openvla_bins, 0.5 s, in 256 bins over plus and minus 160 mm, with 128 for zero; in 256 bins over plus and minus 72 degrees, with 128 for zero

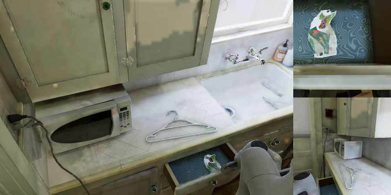R 479 400 1251, -13 63 77, 93 -19 32, 77. Camera 1033, 0 -74 -67

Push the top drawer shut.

101 81 181 157 119 143 252
